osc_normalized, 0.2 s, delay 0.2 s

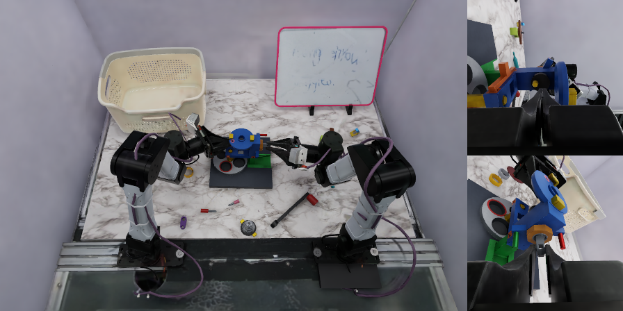R 322 -78 134, 16 99 0, 68 -11 73, 14. L 342 55 134, 45 -89 0, 0 1 100, 0. Camera -168 55 940, 49 -1 -87, -1 -100 1

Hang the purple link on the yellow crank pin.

[-0.001, 0.001, -0.003, 0.000, 0.000, 0.000, 0.34, 0.000, 0.000, 0.000, 0.000, 0.000, 0.000, 1.00]
